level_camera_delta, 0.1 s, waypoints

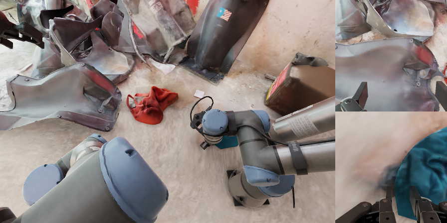R 230 725 327, 25 94 23, 71 -34 62, 26. L -427 335 463, -3 88 47, 100 1 6, 88. Camera 756, 2 83 56, 100 -3 0

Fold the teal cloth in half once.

R501508500500500500499
